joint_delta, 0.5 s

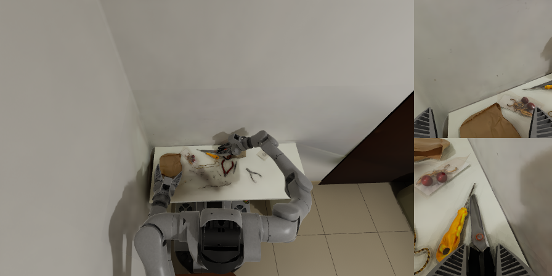R joints -41 -39 -54 -75 20 -21 56, 587 -28 18, 15 70 -70, 98 -21 0, 34. L joints 155 -17 -3 -166 28 18 -28, 360 249 193, 92 -3 -38, -14 -95 -28, 119. Camera -190 46 1340, 55 1 -83, 3 -100 1

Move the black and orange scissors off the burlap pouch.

R500499500496500496500484 L500500500500500500500499
